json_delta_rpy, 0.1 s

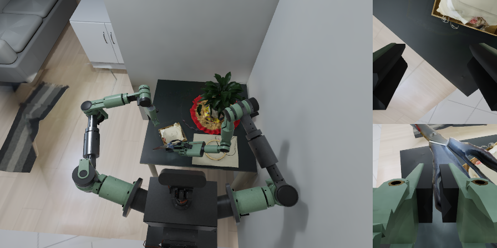R 332 70 144, 16 85 -51, 98 -22 -5, 6. L 487 237 202, 1 0 -100, -73 -68 0, 53. Camera -193 -21 1360, 51 3 -86, 7 -100 1

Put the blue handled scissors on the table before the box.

{"right": {"position": {"x": -6.8, "y": -3.2, "z": -24.5}, "rotation": {"roll": -1.8, "pitch": -0.2, "yaw": 0.9}, "grip": 0.00}, "left": {"grip": 0.72}}
